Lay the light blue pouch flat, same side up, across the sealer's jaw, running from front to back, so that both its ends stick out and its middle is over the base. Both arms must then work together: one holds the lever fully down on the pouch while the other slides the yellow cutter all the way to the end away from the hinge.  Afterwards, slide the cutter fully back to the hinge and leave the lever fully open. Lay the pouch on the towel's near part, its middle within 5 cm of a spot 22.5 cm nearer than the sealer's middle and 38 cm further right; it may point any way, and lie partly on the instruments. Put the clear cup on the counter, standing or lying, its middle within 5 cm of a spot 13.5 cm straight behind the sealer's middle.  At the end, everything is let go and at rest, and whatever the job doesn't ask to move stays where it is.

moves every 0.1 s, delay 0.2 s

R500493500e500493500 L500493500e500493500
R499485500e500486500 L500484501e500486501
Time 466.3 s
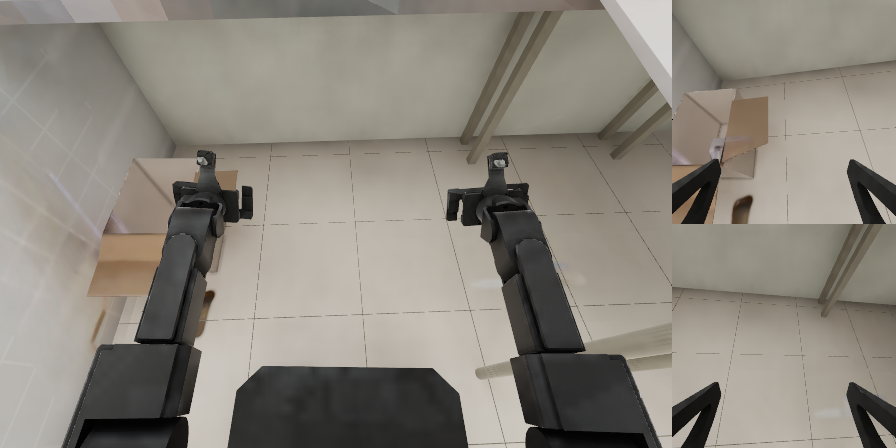C559 R572628348508554584599486499099e578604230 L436629351492554584599514501099e429604234

R499478500e500479500 L500478501e500479501
R499473500e500474500 L500473501e500474501
R499469500e500470500 L500469501e500469501
R499465500e500466500 L500464501e500465501
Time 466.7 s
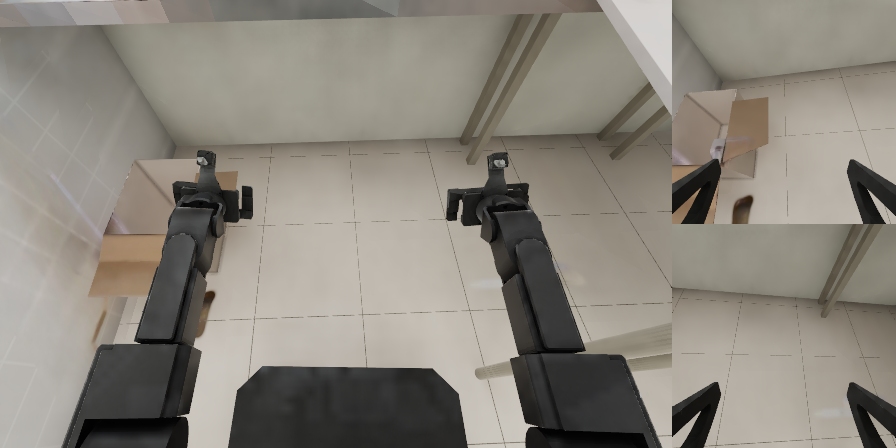C559 R572627348508554584599486499100e578604230 L436628351492554584599514501099e429603234

R499462500e499462500 L499460501e500462501
R498457501e499458500 L499456502e500458501
R499456502e499454500 L499457502e500454501
R499456502e499450500 L498457502e500450501
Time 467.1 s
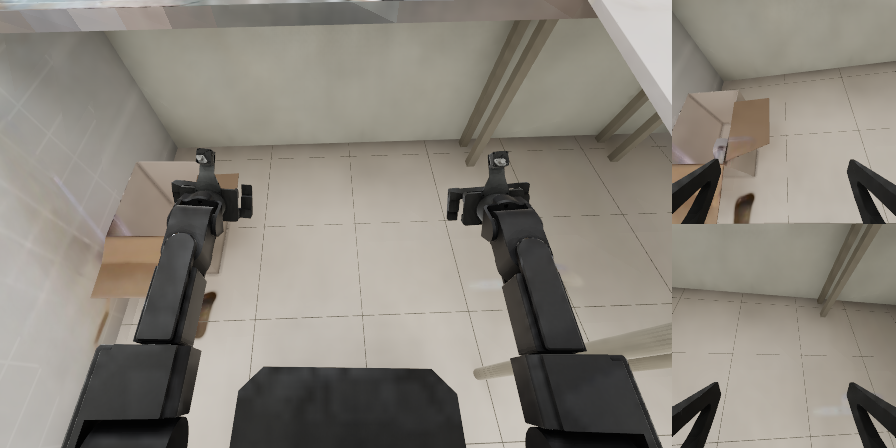C559 R571632349506555584599487501100e579609232 L435632349490555583599514503099e431609232

R500457502e499446499 L499457503e501446501
R499456502e498442499 L500457503e503443500
R499456502e496439499 L500456502e504439499
R498455503e495435499 L500455503e505435500
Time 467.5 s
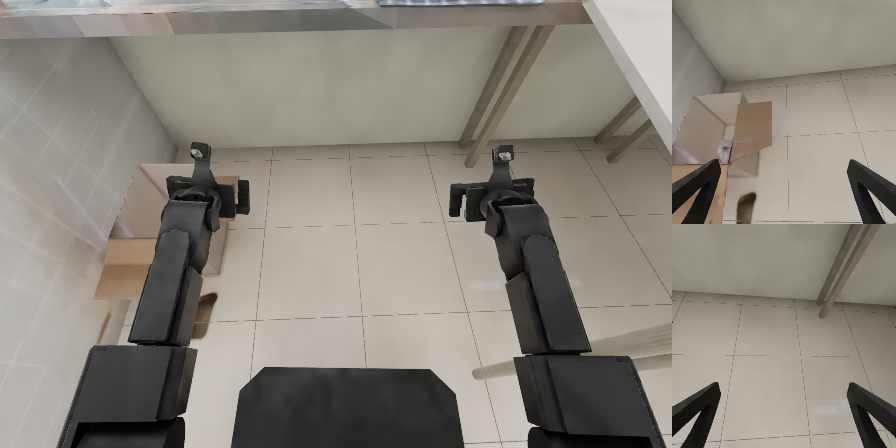C560 R579622346509555583599487497100e584602229 L443622351492555583599514501099e434602234

R499461503e494438499 L500461503e506439499
R499468504e493442499 L501469504e507442499
R499466503e493438499 L500468503e508438499
R500469502e493441499 L501471503e508441499
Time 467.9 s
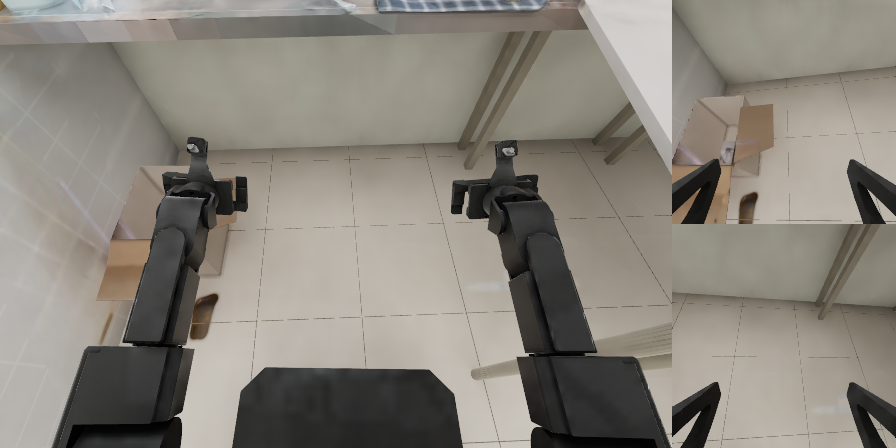C560 R575619348508555583599487499099e583602231 L439619351491555583599514502099e431602234

R499465503e493437499 L501466503e508437499
R500469503e493440499 L501470503e508440499
R499464503e493436499 L501465503e508436499
R499467503e493439499 L500469503e508439499
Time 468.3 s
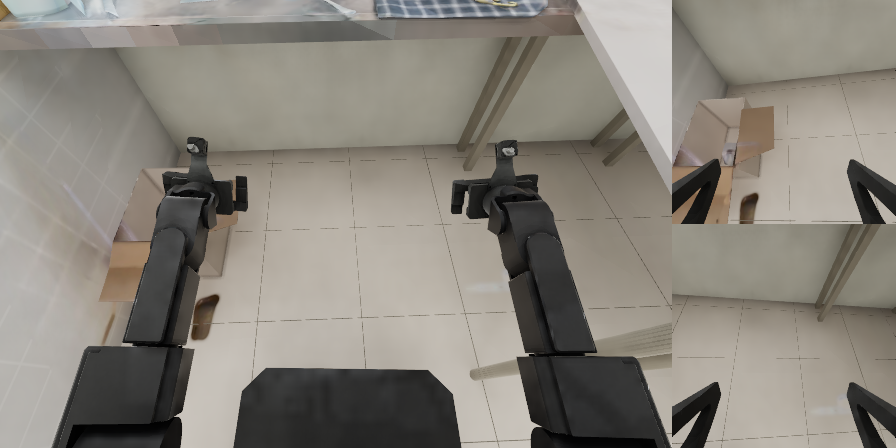C559 R575625347508555583599487499099e583608231 L439625350490555583599514502099e431608233

R499470503e493442499 L501471504e508442499
R499466503e493438499 L500468503e508438499
R499469502e493441499 L500470503e508441499
R499465503e493437499 L500466503e508437499
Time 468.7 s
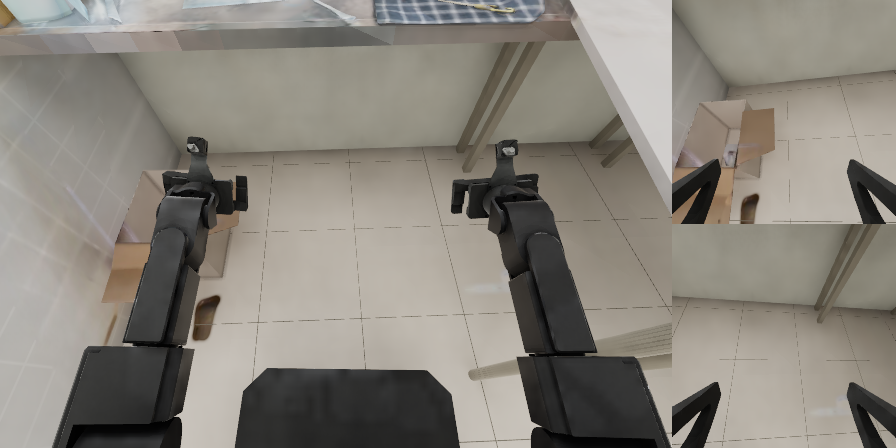C559 R573625344507554584599487500099e581609228 L436625346490554583599514503099e430608230

R499469503e493440499 L500470503e508440499
R499464503e493436499 L500466503e508436499
R499468503e493439499 L500469503e508439499
R499470503e493442499 L500472503e508442499
